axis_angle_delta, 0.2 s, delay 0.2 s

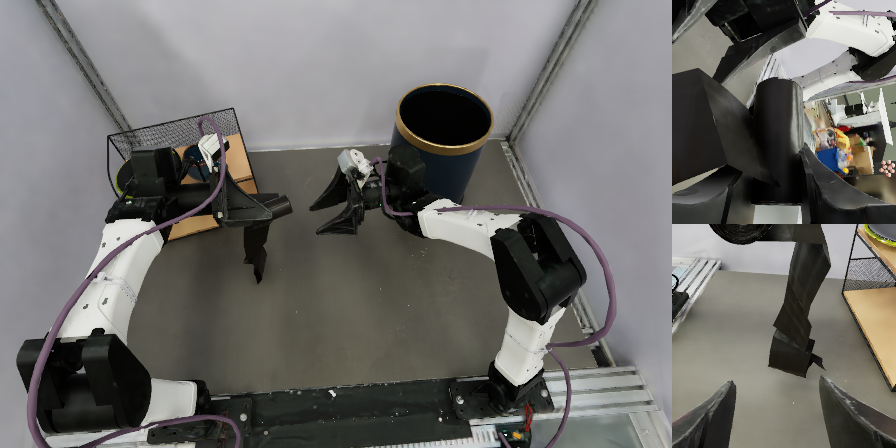R 329 47 235, -18 98 0, 98 18 -2, 58. L 289 139 317, 14 -98 -12, -41 -17 90, 27. Camera -98 39 858, 55 -4 -84, -7 -100 0

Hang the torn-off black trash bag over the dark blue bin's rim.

right position: 1.5 4.4 -0.6; rotation: 0.77 0.27 0.58 12.2; gripper: 5.3
left gripper: 0.0
